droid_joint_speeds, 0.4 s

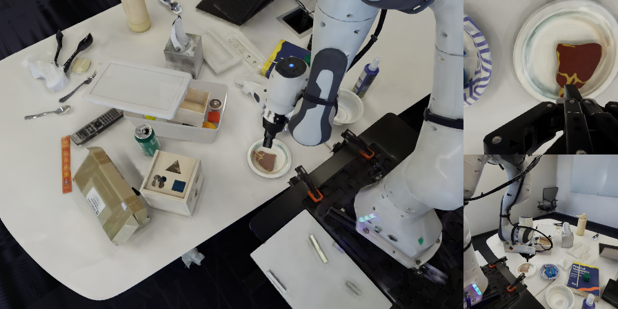R joints 0 32 -1 -152 -32 186 -6, 369 56 88, 0 5 -100, -58 81 4, 0. Camera 60 470 978, 35 -30 -89, -63 -78 1

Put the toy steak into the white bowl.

[-0.02, -0.01, 0.02, 0.01, -0.01, -0.02, 0.01, 1.00]
